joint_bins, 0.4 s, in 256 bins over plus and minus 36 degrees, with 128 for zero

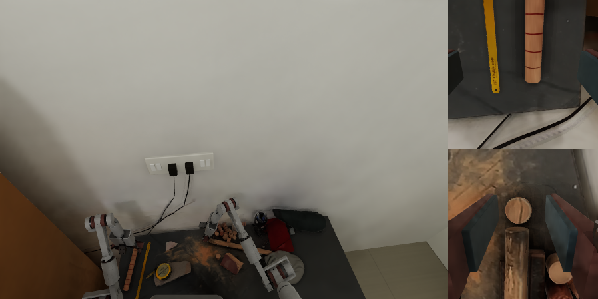R joints 143 -100 -116 -64 28 104 -45, 509 11 49, 5 26 -96, 98 -17 0, 36. L joints 53 88 81 106 6 -143 13, 399 351 113, 0 0 -100, -1 100 0, 78. Camera -46 -63 1275, 70 -2 -72, 0 -100 2

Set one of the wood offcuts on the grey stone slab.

122 130 126 128 127 122 126 115 128 128 128 128 128 128 128 254
